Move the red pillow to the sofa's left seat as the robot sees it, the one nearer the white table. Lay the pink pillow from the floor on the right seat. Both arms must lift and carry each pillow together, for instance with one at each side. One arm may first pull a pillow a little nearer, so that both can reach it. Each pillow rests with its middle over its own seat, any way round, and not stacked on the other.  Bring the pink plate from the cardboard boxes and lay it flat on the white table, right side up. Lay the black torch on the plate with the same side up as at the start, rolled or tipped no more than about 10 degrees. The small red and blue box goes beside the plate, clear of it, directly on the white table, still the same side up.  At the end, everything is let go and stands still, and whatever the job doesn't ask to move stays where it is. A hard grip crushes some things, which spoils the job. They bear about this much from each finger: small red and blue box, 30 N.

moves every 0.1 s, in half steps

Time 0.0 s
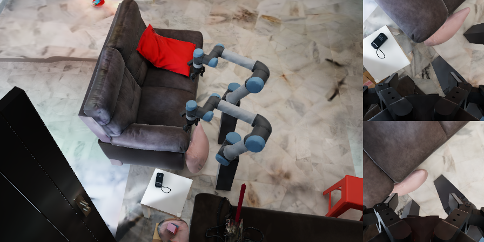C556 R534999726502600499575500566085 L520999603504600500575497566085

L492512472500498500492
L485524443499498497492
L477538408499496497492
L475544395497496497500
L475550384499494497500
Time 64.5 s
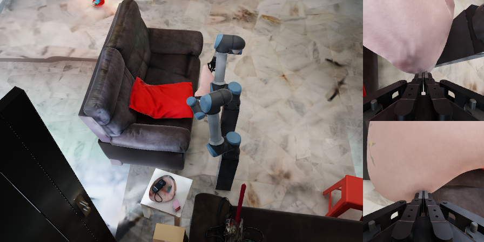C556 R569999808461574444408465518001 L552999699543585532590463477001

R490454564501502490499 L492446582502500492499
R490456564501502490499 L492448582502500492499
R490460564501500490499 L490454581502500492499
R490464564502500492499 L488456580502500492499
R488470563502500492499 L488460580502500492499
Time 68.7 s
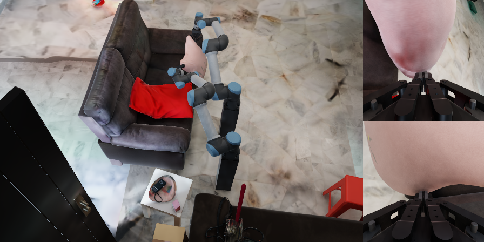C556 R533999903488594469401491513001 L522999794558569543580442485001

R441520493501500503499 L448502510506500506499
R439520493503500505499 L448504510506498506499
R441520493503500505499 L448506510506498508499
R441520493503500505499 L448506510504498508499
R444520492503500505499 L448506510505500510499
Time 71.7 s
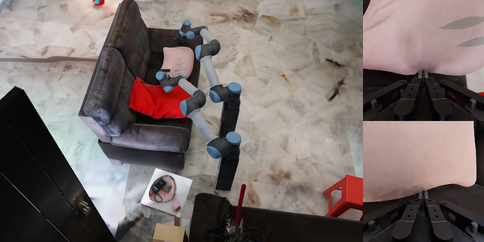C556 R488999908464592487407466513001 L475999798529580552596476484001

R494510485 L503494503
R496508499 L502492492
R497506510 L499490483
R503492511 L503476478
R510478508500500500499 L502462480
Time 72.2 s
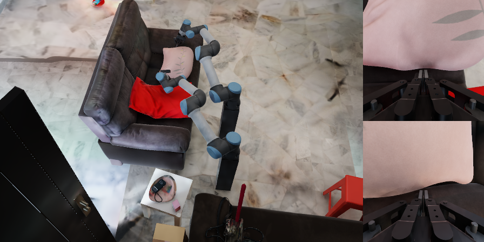C556 R488999909464592486407466513001 L476999795529580552596476483001

R521448499 L510434482
R527424494504500501499 L516414484
R531404489 L521398486
R531400489 L523396487
R531400489 L525396487
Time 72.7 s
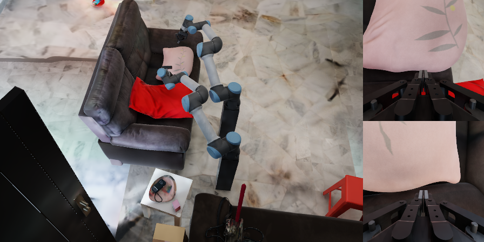C556 R493999907464592487407465512001 L480999792529580552596476483001

R529400488 L526398485
R529402488498502499499 L526398485
R529400488 L526398485
R526414492 L523412489
R521426494500500500499 L520426490
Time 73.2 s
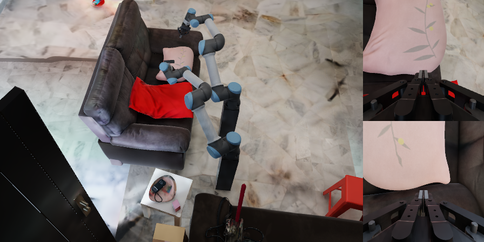C556 R499999904464592486407466513001 L485999789529580553596477483001

R513458498 L510456495
R508478502 L505476497
R505490504 L500492500
R505492504 L501494498
R506494502 L501494498
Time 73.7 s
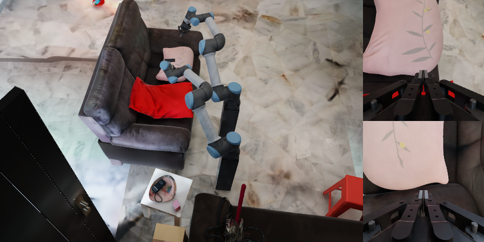C556 R499999904464592486407466513001 L486999788529580553596477483001

R506494502 L501494498
R504496501 L500496500
hold
hold
hold
R500500500500500500540 L500498500500500500540
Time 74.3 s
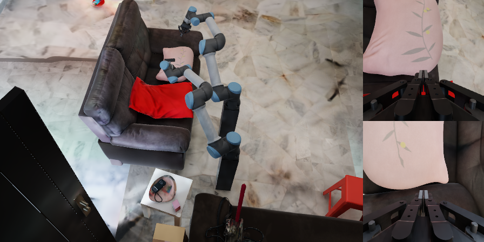C556 R500999904464592486407466513001 L486999788529580553596477483002

R500500500500500500540 L500498500500500500540
R500500500500500500540 L500500500500500500540
R500500500500500500540 L500500500500500500540
R500500500500500500540 L500500500500500500540
R500500500500500500540 L500500500500500500540
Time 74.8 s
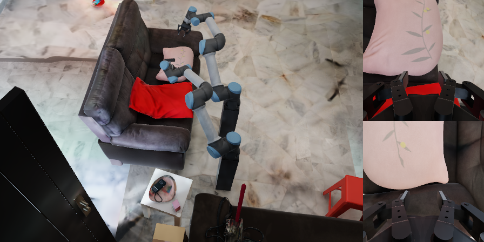C556 R500999904464592486407466513053 L486999788529580553596477483059

R500500500500500500537 L500500500500500500532
R500500500500500500526 L500500500500500500520
R500500500500500500515 L500500500500500500507
hold
hold
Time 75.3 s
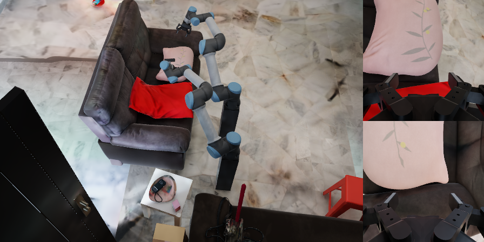C556 R500999904464592486407466513085 L486999788529580553596477483085

hold
hold
hold
hold
hold
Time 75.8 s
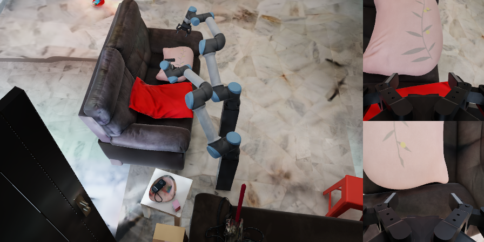C556 R500999904464592486407466513085 L486999788529580553596477483085

hold
hold
hold
hold
hold
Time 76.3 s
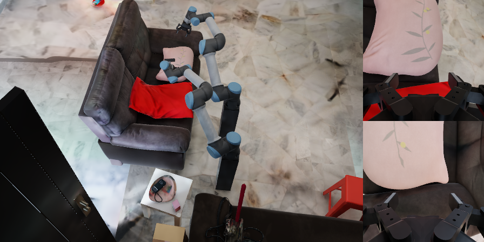C556 R500999904464592486407466513085 L486999788529580553596477483085

done
